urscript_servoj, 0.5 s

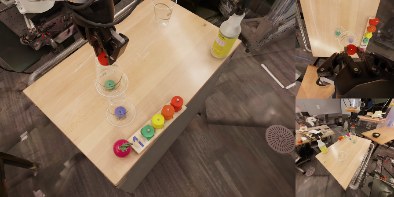R joints 22 18 -35 -100 12 116 68, 627 -108 233, 0 0 -100, 100 9 0, 36. Camera 897 -267 601, -30 34 -89, 74 67 1
servoj([0.3793, 0.3208, -0.6191, -1.7459, 0.2147, 2.0282, 1.1845])
rq_move(148)

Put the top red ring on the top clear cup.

servoj([0.3786, 0.3108, -0.6160, -1.7561, 0.2150, 2.0289, 1.1845])
rq_move(182)
